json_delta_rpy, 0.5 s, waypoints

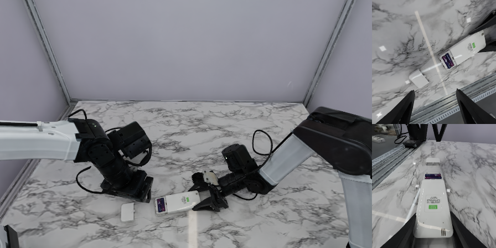R 209 -26 13, -17 87 -46, 98 19 1, 54. L 173 137 88, 7 -22 -97, -32 -93 19, 71. Camera -166 2 638, 76 0 -65, 1 -100 1

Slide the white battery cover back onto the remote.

{"right": {"position": {"x": 0.5, "y": -1.9, "z": -3.4}, "rotation": {"roll": -0.4, "pitch": -0.1, "yaw": -0.2}, "grip": 0.14}, "left": {"position": {"x": 1.5, "y": 25.0, "z": -14.8}, "rotation": {"roll": -9.6, "pitch": -10.3, "yaw": -24.3}}}
